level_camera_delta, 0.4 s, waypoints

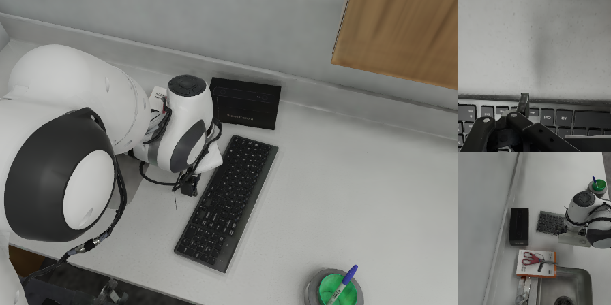R -74 878 479, 0 100 -3, 36 3 93, 82. Camera 911, 0 84 54, 100 0 0

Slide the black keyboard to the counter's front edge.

R495498497503504500499
